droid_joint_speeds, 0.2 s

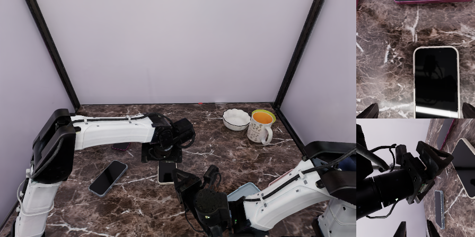R joints 89 104 41 50 55 95, 168 1 153, 86 50 -13, -7 -14 -99, 24. L joints -59 124 101 -60 -26 -59, 297 63 80, 43 13 -89, 6 -99 -11, 92. Camera -174 -5 666, 77 0 -64, -1 -100 -1

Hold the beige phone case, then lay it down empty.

[0.00, 0.02, 0.00, 0.04, 0.01, -0.02, 0.76, -0.03, -0.02, -0.06, 0.07, 0.03, -0.13, 0.00]
